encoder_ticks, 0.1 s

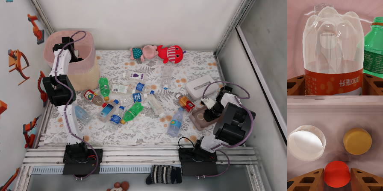R joints -27 87 46 -50 0 -53, 206 -410 33, -1 0 -100, 43 -90 -1, 29. L joints 8 132 124 -67 -1 -5, 502 387 111, 25 5 -97, 25 -97 2, 55. Camera -167 4 958, 49 -2 -87, -1 -100 2
1743,3038,2576,1484,2042,1446,29,2145,3545,3459,1283,2031,1991,55

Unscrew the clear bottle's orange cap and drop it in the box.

1743,3038,2578,1478,2044,1443,26,2144,3564,3465,1299,2031,2033,51
